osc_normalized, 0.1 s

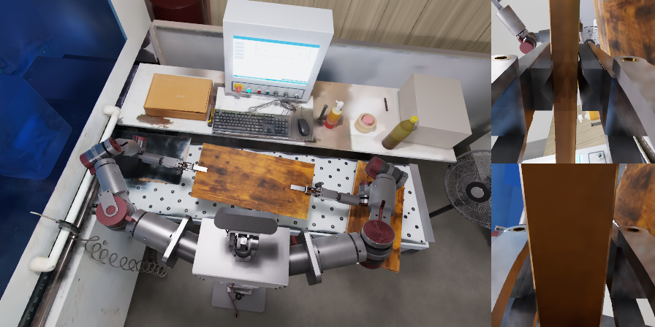R 310 -205 234, 10 99 4, 27 1 -96, 13. L 350 231 246, -11 -99 -2, 27 -1 -96, 13. Camera -184 -4 1379, 46 3 -89, 10 -99 2

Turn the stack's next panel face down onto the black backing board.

[0.008, 0.003, -0.024, 0.035, 0.080, 0.004, 1.00, 0.007, 0.008, -0.015, 0.004, 0.083, 0.001, 1.00]
